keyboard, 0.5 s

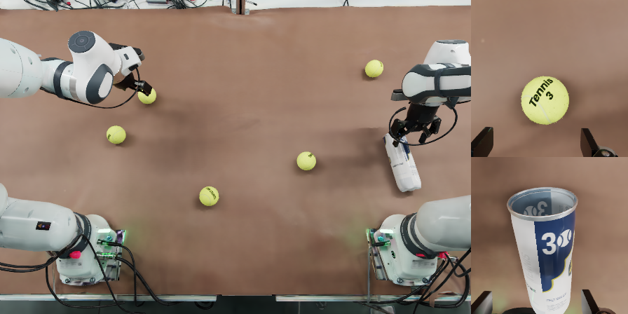R 583 934 362, 5 86 -50, 99 0 11, 85. L -372 942 580, 6 98 19, 97 -1 -26, 85. Camera 1047, -1 95 32, 100 1 0

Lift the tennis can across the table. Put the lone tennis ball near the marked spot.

R> d1
